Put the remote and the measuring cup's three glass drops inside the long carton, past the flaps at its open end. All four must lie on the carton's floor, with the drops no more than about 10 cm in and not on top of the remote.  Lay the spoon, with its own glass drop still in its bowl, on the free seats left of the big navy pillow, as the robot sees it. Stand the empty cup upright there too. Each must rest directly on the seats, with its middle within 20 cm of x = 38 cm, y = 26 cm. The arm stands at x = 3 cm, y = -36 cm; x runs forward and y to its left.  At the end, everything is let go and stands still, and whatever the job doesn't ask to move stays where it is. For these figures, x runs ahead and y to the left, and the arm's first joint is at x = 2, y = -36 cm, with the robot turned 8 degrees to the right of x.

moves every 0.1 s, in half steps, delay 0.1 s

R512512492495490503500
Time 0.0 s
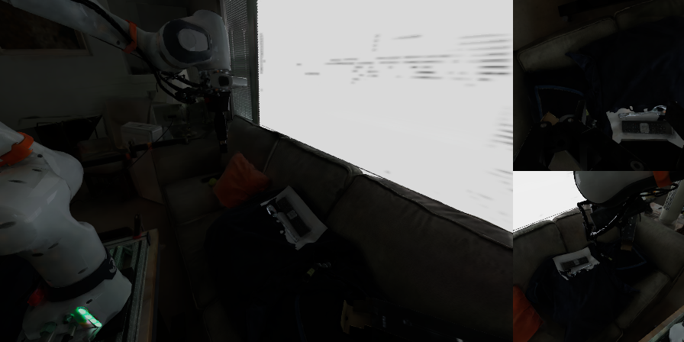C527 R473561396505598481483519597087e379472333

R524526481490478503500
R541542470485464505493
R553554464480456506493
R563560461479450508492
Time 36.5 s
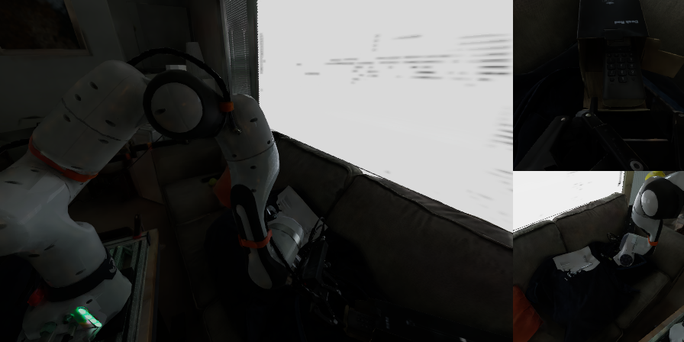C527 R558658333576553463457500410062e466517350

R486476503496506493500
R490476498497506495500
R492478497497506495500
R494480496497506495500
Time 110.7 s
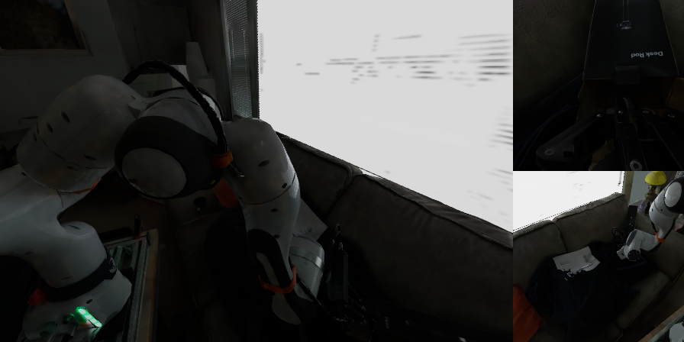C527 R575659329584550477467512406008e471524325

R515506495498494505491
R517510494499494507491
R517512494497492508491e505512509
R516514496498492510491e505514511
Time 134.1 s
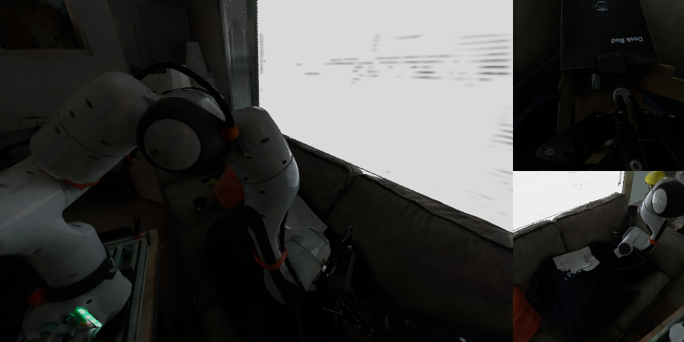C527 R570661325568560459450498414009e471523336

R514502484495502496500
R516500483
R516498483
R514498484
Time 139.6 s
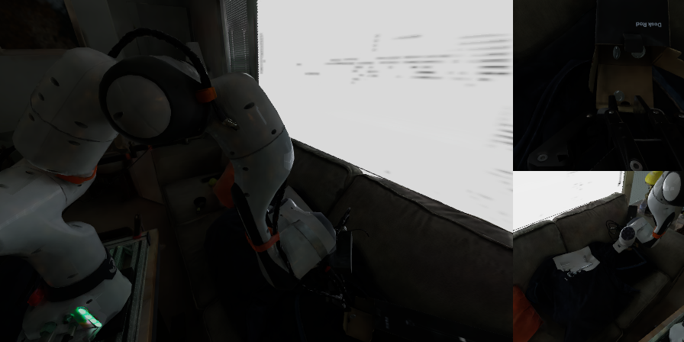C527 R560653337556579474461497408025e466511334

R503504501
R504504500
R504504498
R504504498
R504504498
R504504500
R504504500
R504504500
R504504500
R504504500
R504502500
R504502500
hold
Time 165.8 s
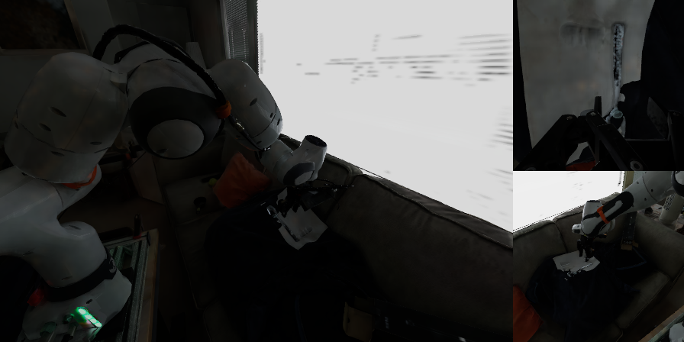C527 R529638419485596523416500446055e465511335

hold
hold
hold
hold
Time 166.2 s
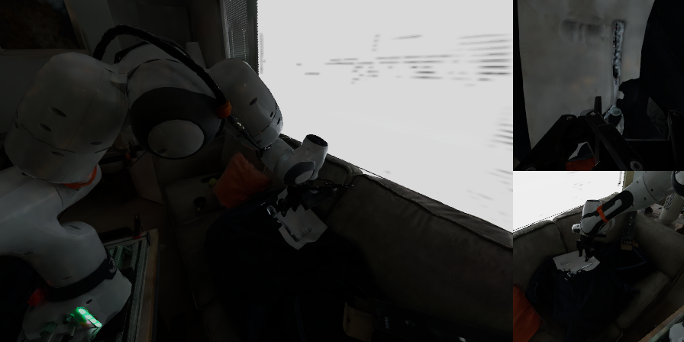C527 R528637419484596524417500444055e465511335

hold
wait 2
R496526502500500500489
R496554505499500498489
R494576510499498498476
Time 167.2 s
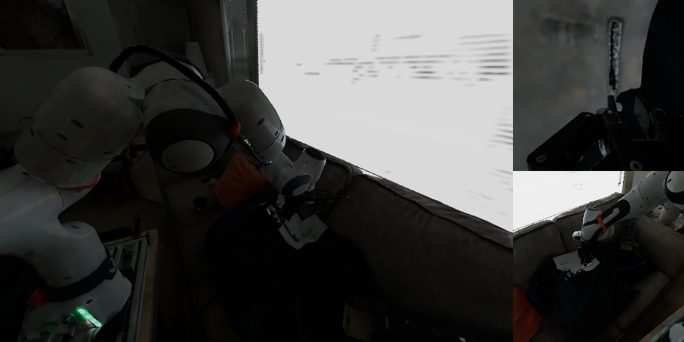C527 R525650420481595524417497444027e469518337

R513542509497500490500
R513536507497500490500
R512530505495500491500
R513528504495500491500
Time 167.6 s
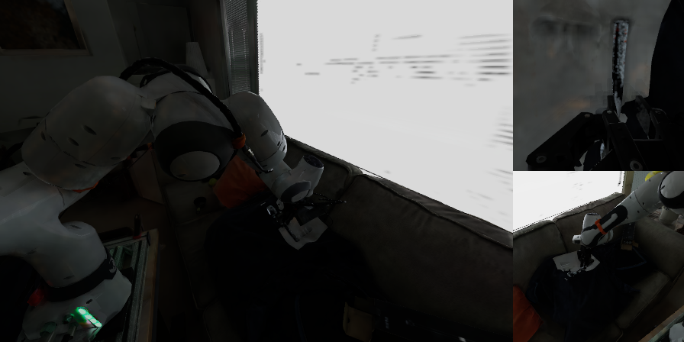C527 R525655421481595524417498444028e470522338

R513526504495500491500
R512526505495500491500
R512528505495500491500
R512524505495500491500
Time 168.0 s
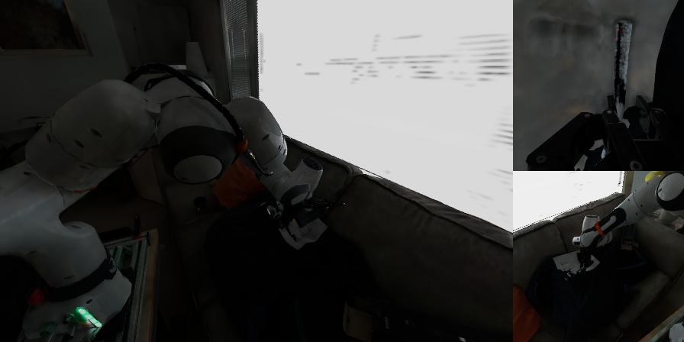C527 R525657422481595524417498444028e471523339

R513518503495500491500
R513514503495500491500
R513510500495500491500
R513508500495500491500
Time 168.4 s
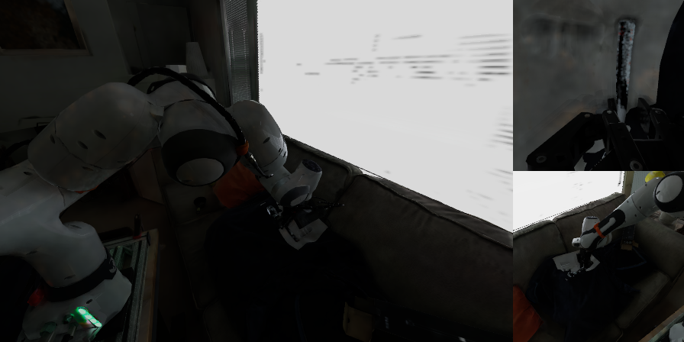C527 R525659422481595524417498444028e471525340

R513508500495500491500
R509508500496502493500
R504506500
hold
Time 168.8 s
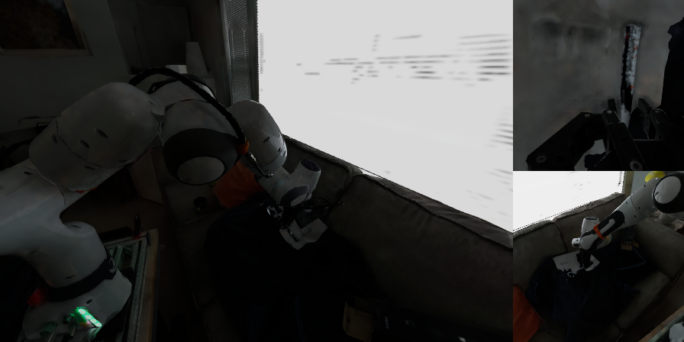C527 R526660422484596523418500443028e471525341

hold
hold
hold
hold
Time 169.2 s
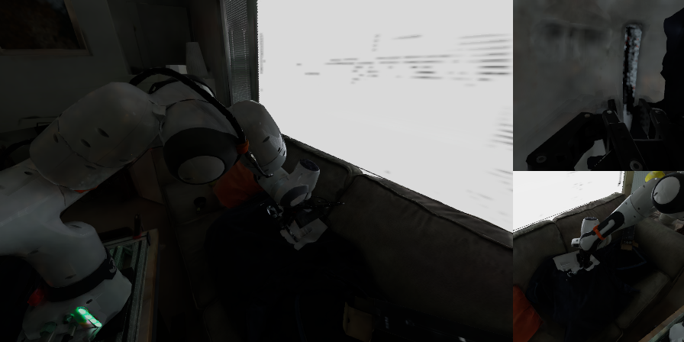C527 R526660422485596523417500444028e471525341

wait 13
R496498497500500500493
R496498497500500500493
R496498497500500500474
R500498500500500500479
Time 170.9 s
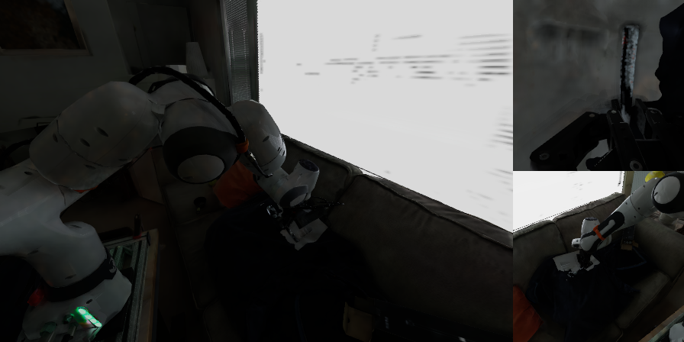C527 R526660422485596522417500444019e471525341

R500498500500500500482
R501496502500500500488
R502496504500500500488
R502496504500500500488
R501496502
R501496502
R501496502
R501496502
R501488502
R501482502
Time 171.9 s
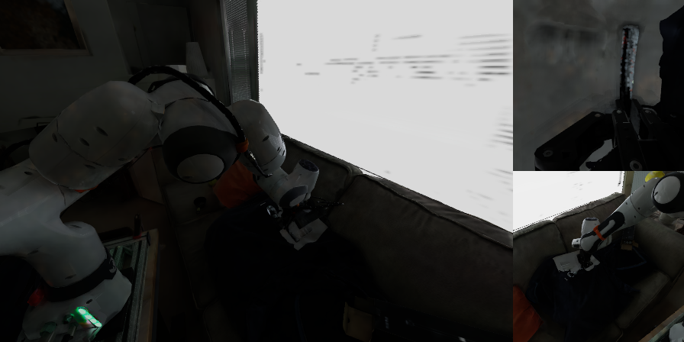C527 R526660422485596522417500444012e471524341

R499468503492500497490
R496458502484500495490
R491450500474500493490
R490446498469500491490
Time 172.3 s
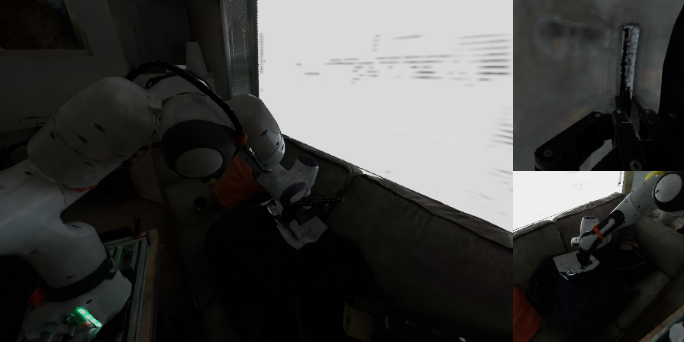C527 R526657422487597519417500444012e470522343

R491444496465500489490
R492444493465500489490
R495446489465500489490
R496446488465500489490
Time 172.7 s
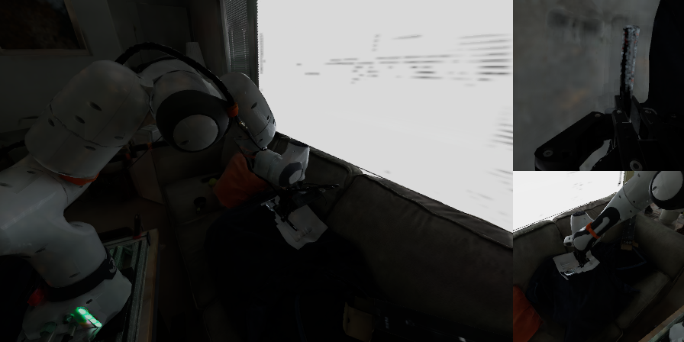C527 R525648423493600502417495444012e464514351

R499462489473500491490
R503478492484500495490
R505492493490500498490
R506500490
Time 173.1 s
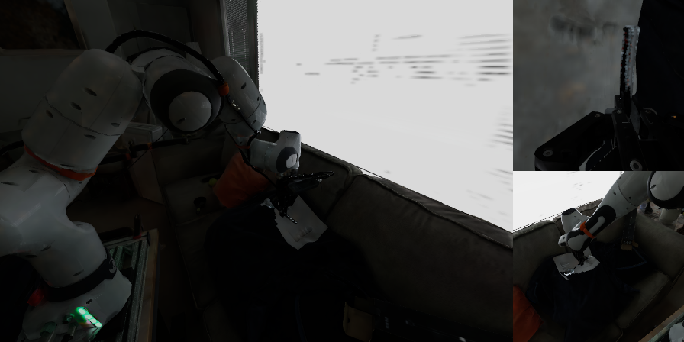C527 R524643423497600493417493444012e460510355

R505502493
R505502497
R504500503
R503500505
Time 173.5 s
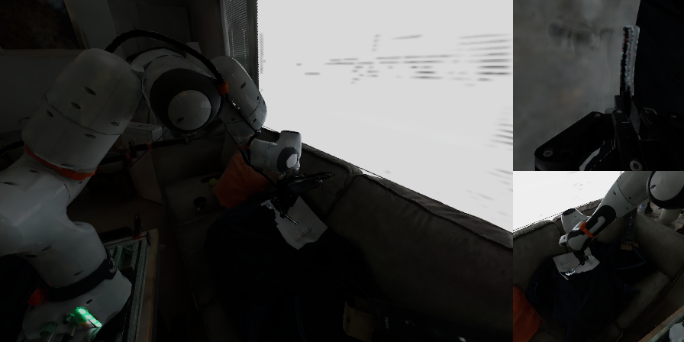C527 R524643421496599491417492445012e460510356

R503502505
R502502504
R501504502
R501506502
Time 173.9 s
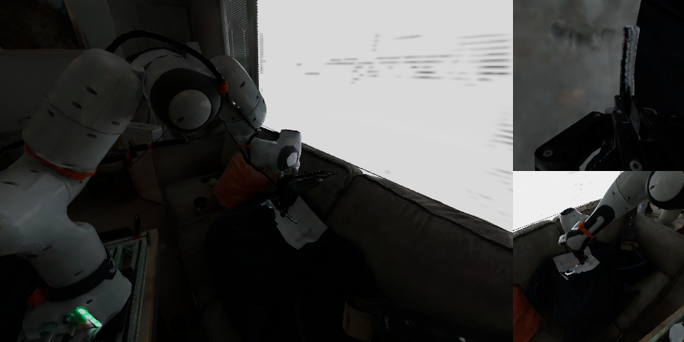C527 R525643421497599490417492445012e460510356

R501506502
R499504503
hold
hold
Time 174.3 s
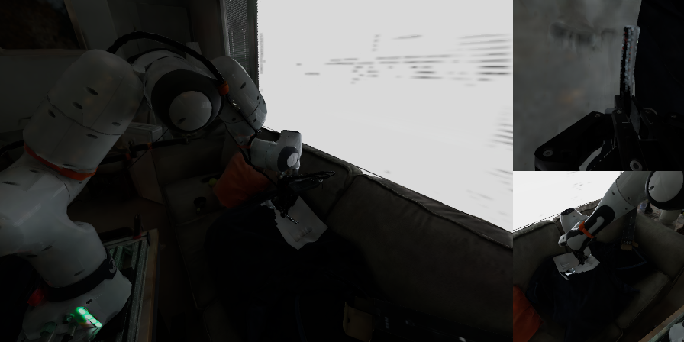C527 R525643421496599490417491445012e460510356

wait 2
R485490505
R471480510501502502490
R448470522499504503490
R428462530499508503490
R412464538499512503490
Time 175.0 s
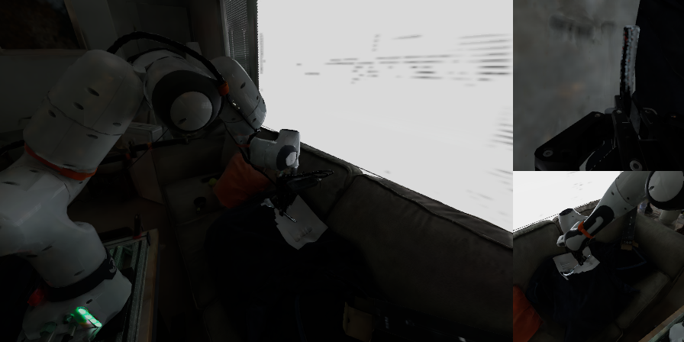C527 R522643424496599490416491446012e460510357

R403468543499516503490
R405474539499518503490
R408480540498520501490
R411482541498520501490
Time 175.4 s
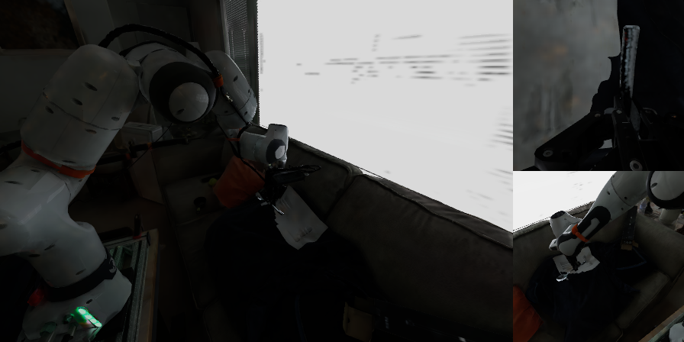C527 R511640433494599491413490452012e456507360

R414484542498520501490
R413486545500520500490
R413488545500522500490
R414488544500522500490
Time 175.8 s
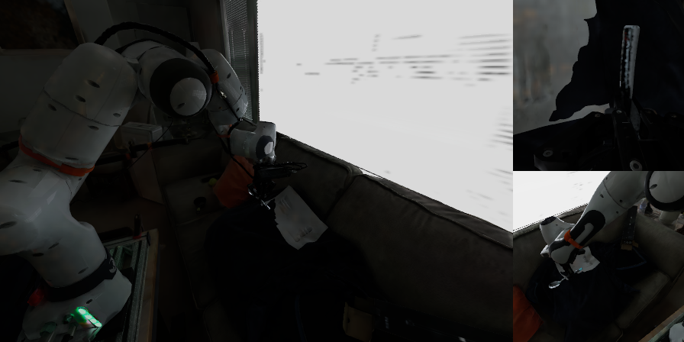C527 R497640443493599490408490462012e453506366

R414494544502522499490
R414498544502522499490
R420502541504522498490
R420508541504522500490
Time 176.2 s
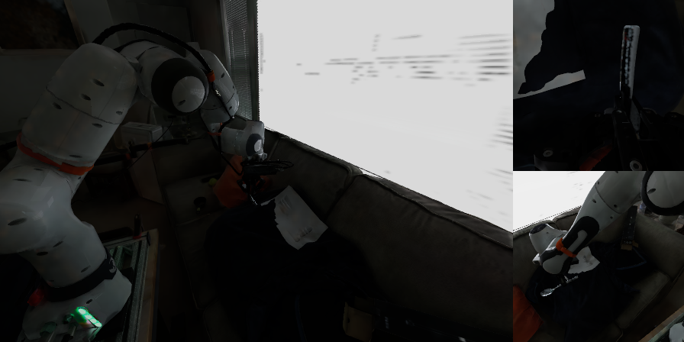C527 R485640451492599490405489472012e449506370

R422514540504522500490
R427518537503522501490
R427528537503522501490
R426538540504524500490
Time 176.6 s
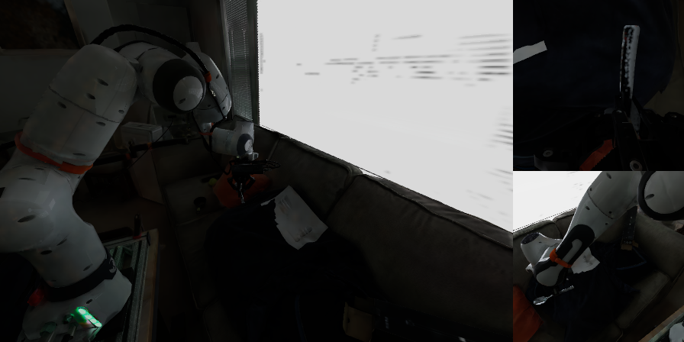C527 R476642458491599491402490481012e447506374

R430542538504522498490
R431548535504522498490
R431550535503524501490
R435550535504522500490
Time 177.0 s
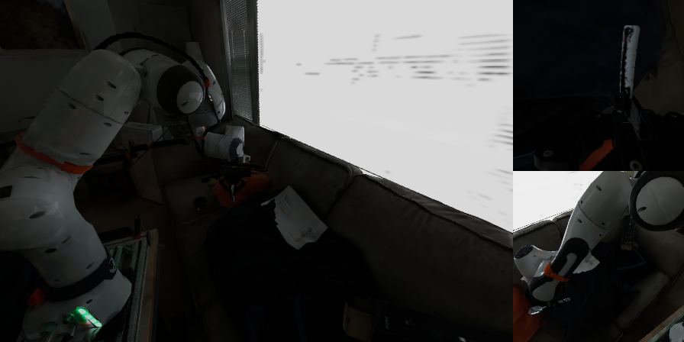C527 R464648464491599492401490491012e444509380

R438554536504524500490
R439558538504524500490
R439560538503524501490
R438562541503522501490
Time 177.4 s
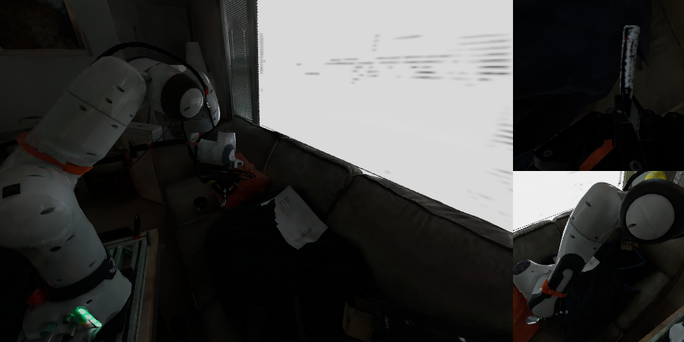C527 R454656469490599494401490502012e442513385

R439562543504524500490
R441562543504524500490
R440562542504524498490
R441564543504524498490
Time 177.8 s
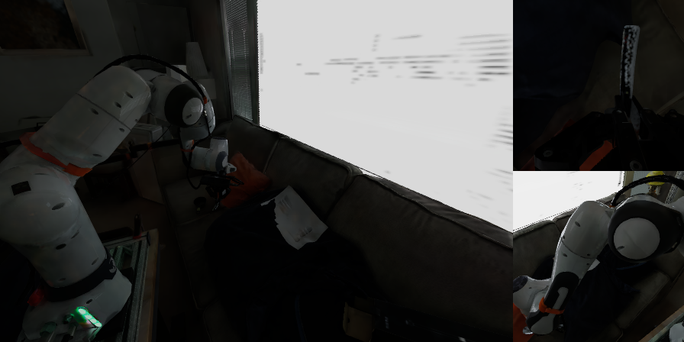C527 R442666475489599495402490514012e438521393

R443562542504522500490
R443566542506524499490
R445570542506524499490
R452566538506524499490
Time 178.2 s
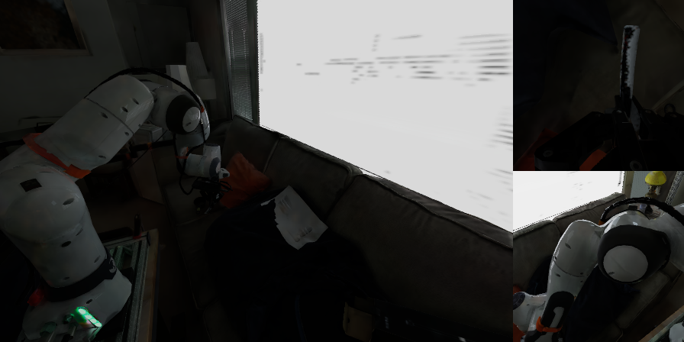C527 R433674479489599497403490524012e434527398

R455572534508524498490
R456576533510526497490
R465568529510522497490
R469576523512524496490
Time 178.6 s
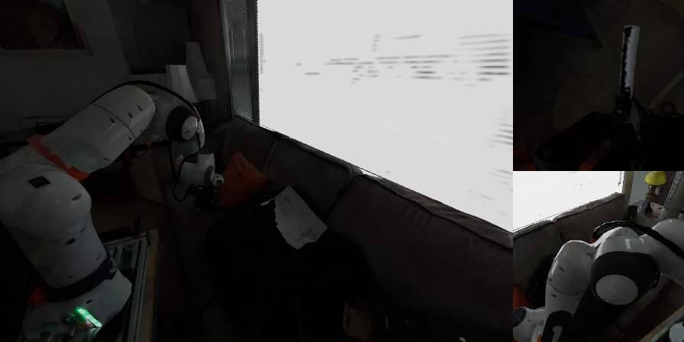C527 R425684483490600500406491534012e429535403

R474582520514526497490
R483572515514522497490
R488572513513520495490
R493564513513520495490
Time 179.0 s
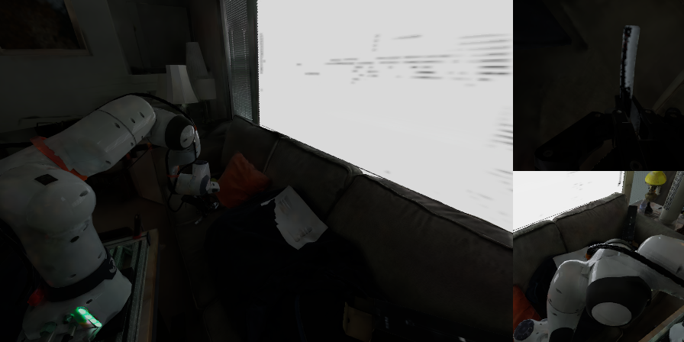C527 R420696485492599506410490543012e424543407

R495556512513518495490
R497548511512516496490
R498534510510512497490
R504526512508508498490
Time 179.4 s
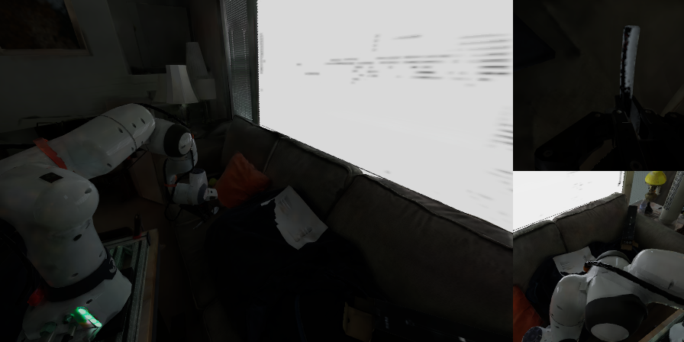C527 R418704485494599511414489550012e420550408

R507522510508506498490
R509520509509504500490
R508520507509504500490
R507520505507504501490
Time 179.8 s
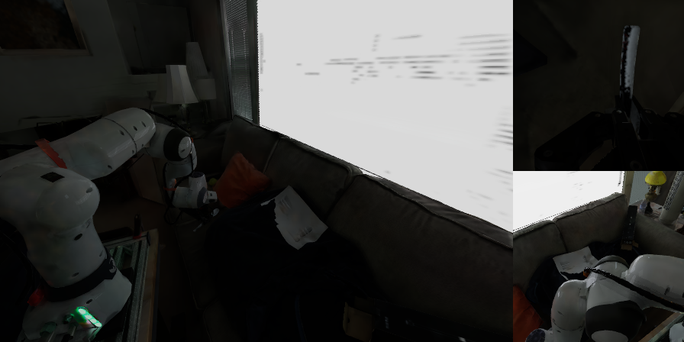C527 R418708485495599513415489551012e419554409

R505520506506504499490
R506518508506502499490
R506512508506502499490
R506506508506502499490
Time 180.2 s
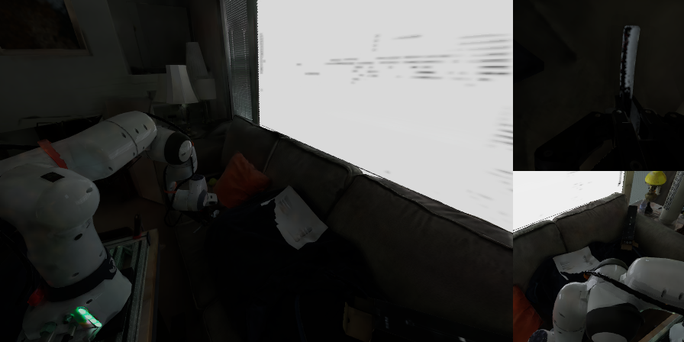C527 R418710485494599514415488551012e419557409

R507502505
R507504505
R506504504
R506504504
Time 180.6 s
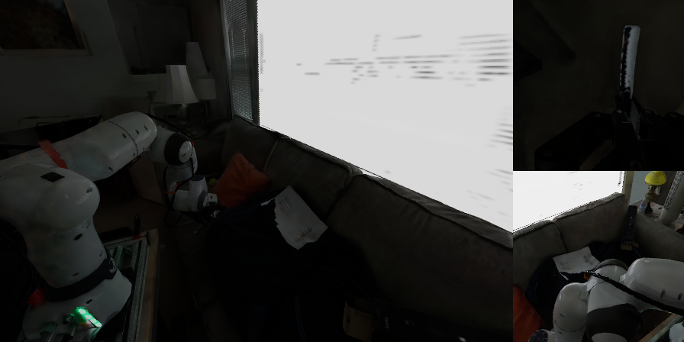C527 R418711486495599515415487551012e419557409

R505504502
R504504500
R502504499
R501504497
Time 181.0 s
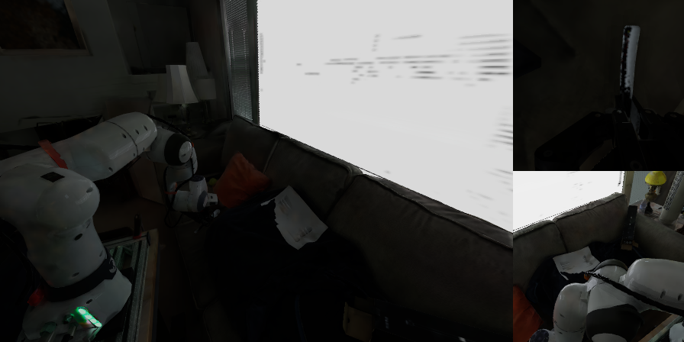C527 R418710486495598517416487552012e419558409

R501504497
R501504497
R501504497
R501504497500500500518
R501504497500500500518
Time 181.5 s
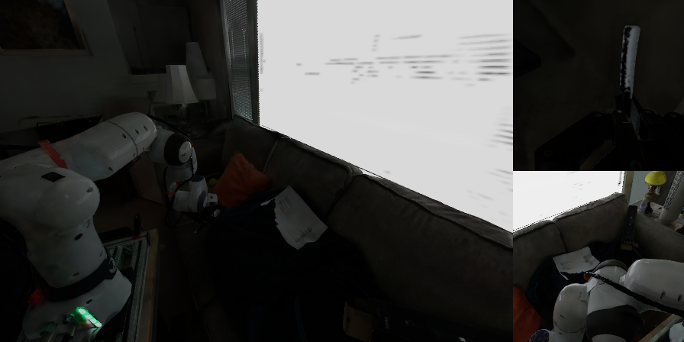C527 R418711487495598517416487552012e419558409

R501504497500500500518
R504504494498498501510
R504504494
R504504494
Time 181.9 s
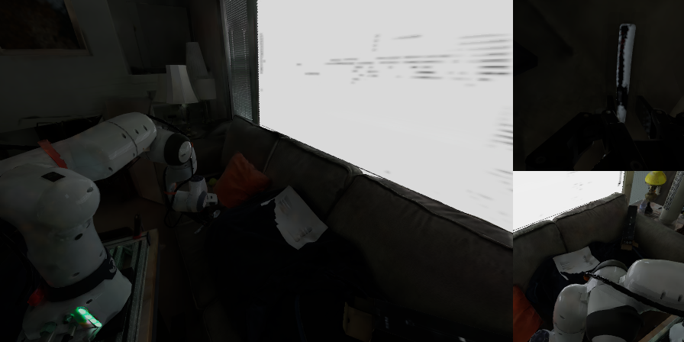C527 R418710487495598518416486552030e419558409

R504504494
R504504494
R504504494
R504504494
R504504494
R504504494
R501484493
R501462493
R505428493498500501507
R509394491498500501507
